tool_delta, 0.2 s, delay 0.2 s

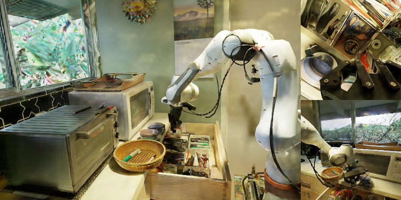R 119 454 1147, -11 98 13, 34 17 -93, 24. Camera 741, -1 22 98, 100 5 0

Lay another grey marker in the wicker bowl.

R554468522497502513500
